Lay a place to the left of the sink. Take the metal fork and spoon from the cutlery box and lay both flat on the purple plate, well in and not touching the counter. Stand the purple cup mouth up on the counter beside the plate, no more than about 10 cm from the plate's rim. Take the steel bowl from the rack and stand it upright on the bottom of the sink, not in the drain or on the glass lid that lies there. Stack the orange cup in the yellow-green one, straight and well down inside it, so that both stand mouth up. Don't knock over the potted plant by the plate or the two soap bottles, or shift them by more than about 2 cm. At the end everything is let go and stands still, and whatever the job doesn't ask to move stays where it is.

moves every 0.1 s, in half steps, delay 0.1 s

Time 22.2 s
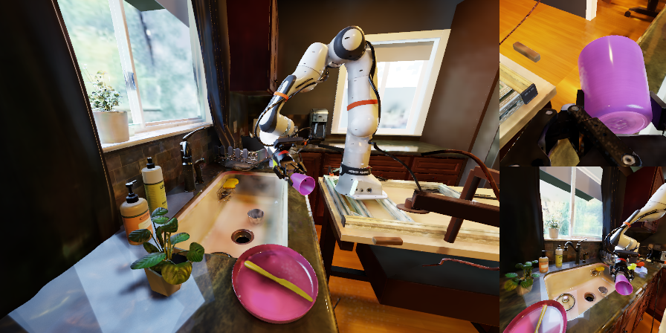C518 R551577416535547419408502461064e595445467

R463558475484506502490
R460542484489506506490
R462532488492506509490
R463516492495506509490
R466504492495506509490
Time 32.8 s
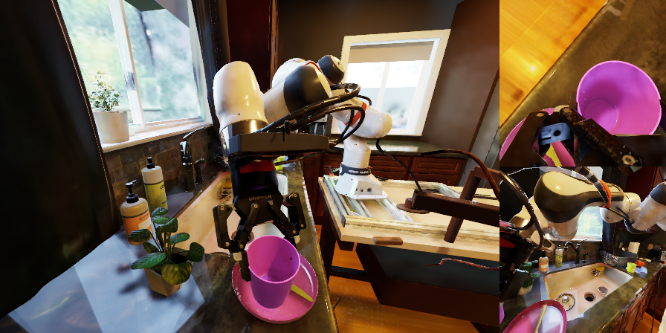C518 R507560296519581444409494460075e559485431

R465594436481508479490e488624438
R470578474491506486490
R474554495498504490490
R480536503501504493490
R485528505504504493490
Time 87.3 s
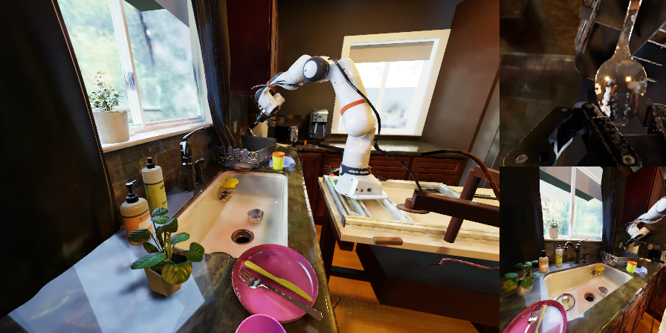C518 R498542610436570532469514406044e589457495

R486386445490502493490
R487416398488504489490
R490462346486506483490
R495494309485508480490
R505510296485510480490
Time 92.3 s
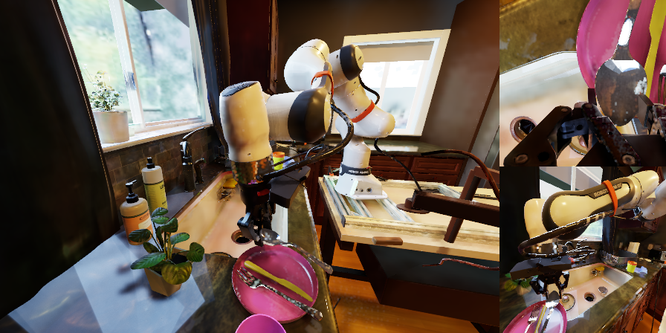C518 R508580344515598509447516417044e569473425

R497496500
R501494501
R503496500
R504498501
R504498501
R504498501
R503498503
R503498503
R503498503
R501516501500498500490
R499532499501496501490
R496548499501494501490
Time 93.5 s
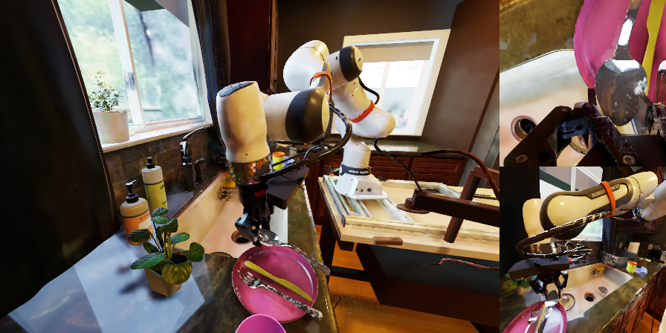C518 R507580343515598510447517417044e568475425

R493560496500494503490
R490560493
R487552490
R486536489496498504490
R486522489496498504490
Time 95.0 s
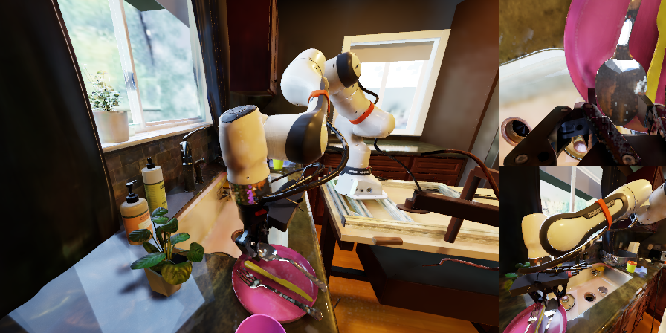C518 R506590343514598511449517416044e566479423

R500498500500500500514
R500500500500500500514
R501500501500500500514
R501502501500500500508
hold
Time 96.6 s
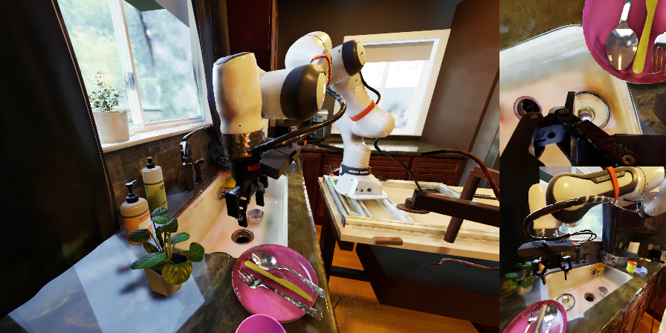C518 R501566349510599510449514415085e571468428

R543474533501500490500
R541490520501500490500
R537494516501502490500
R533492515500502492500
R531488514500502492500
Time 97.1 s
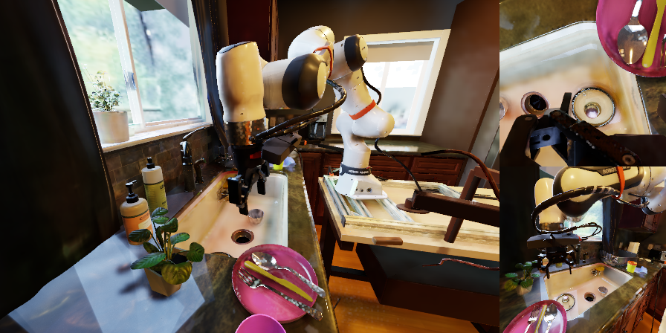C518 R503563353510599511449515415088e574464431

R526486514500502492500
R517488511
R510492507
R503498503
hold
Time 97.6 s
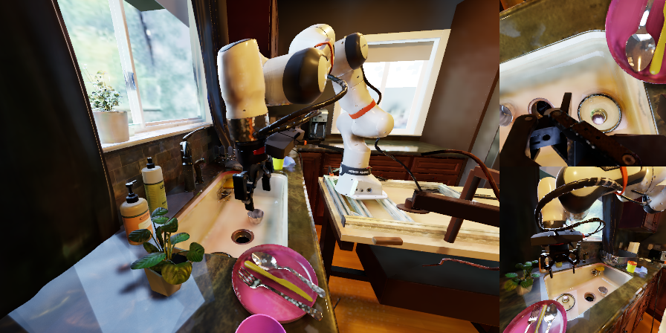C518 R506561354514598511449517416088e575463433

hold
R497502497
R497502497
R497502497
R497502497
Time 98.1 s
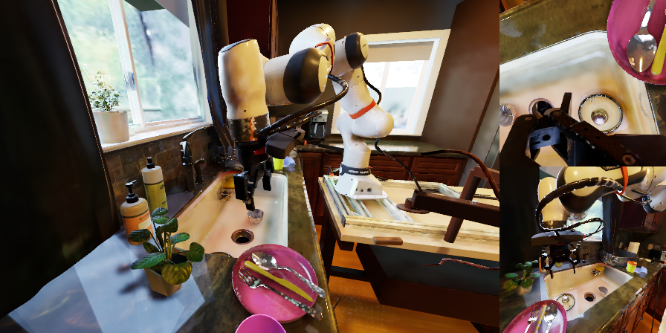C518 R506561355515598511449517416088e575462433

R497502497
R497502497
R497502497
R497502497
R497502497
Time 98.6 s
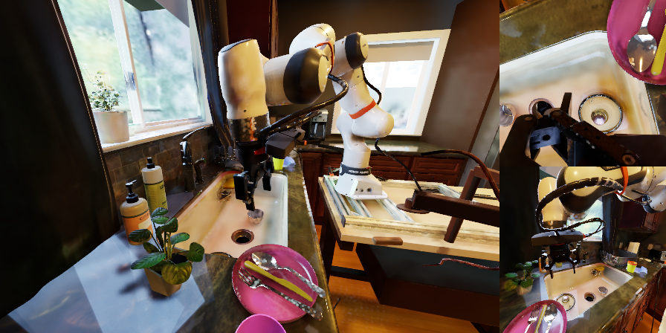C518 R506561355515598511449517416088e575462433

R497502497
R497502497
R497502497
R497502497
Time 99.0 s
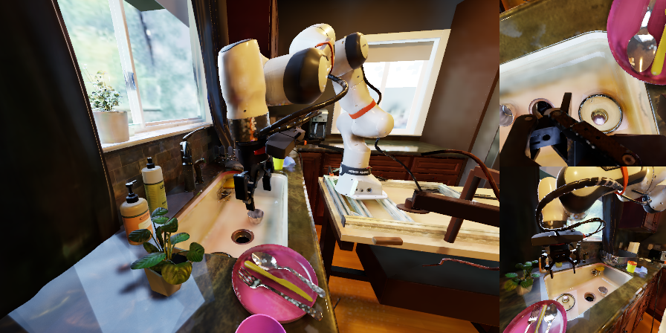C518 R506561355515598511449517416088e575462433

R497502497
R497500497
R497500497
R497500497
done
